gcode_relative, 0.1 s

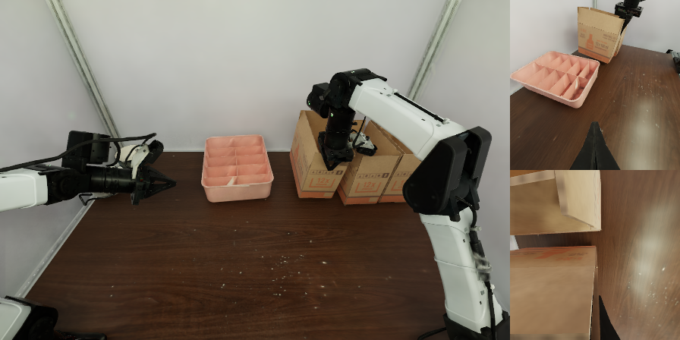R 404 -217 172, 13 -9 -99, -99 -5 -13, 2. L 316 212 180, 42 -79 -44, -88 -48 2, 0. Camera -113 -14 582, 77 2 -64, 2 -100 0

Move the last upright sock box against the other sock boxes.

T1 G91 G1 X0.1 Y-3.0 Z-1.1 A-0.1 B0.2 C0.0 S0.0
